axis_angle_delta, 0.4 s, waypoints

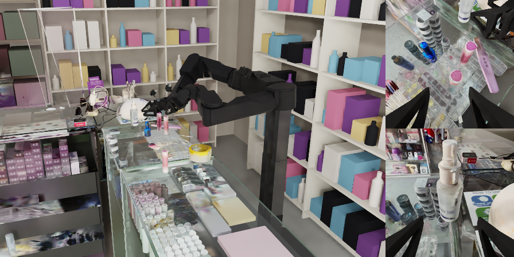R 532 -386 72, 95 -8 -31, -8 -100 0, 73. L 446 -157 137, 48 -49 -73, -72 -69 0, 53. Camera 987 1688 742, -32 -88 -34, -94 34 0

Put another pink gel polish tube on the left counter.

right position: 0.0 0.0 0.0; rotation: -0.95 -0.30 -0.04 0.1; gripper: 7.2
left position: -0.4 -1.4 -1.2; rotation: 0.63 0.55 0.55 1.5; gripper: 5.4
